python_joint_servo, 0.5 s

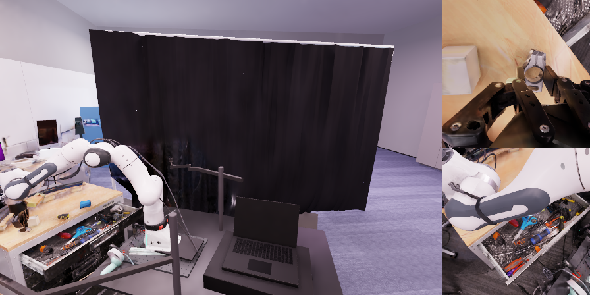R joints 27 33 -1 -91 -1 125 -15, 627 306 40, 3 -1 -100, -66 75 -3, 26. Camera -738 932 755, 31 -92 -24, -95 -32 0
arm.servo_j([0.473, 0.570, -0.015, -1.584, -0.024, 2.176, -0.257])
arm.gripper.move(0.026)

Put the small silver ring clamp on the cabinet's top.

arm.servo_j([0.468, 0.618, -0.009, -1.528, 0.005, 2.145, -0.227])
arm.gripper.move(0.000)
